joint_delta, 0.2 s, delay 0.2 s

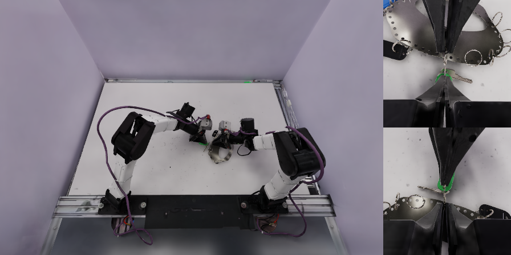R joints 11 99 34 19 -61 -42, 292 -109 42, 16 92 -36, 98 -18 -1, 2. L joints -36 124 79 -14 56 43, 301 -64 35, -25 -83 -49, -97 19 16, 2. Camera -110 11 854, 52 -1 -86, -1 -100 0

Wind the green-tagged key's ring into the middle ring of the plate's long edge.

R500499500501502500498 L499498503499493495498
